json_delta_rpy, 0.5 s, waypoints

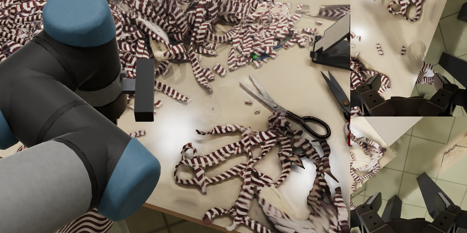R 334 -252 308, -1 -1 -100, -64 -77 2, 85. L 463 206 129, 0 0 -100, -95 -31 0, 85. Camera 163 -2 768, 50 16 -85, 31 -95 0

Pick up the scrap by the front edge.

{"right": {"position": {"x": -0.1, "y": 0.0, "z": -0.1}}, "left": {"position": {"x": 18.8, "y": -2.3, "z": -71.0}, "rotation": {"roll": 0.1, "pitch": 0.5, "yaw": -9.9}}}
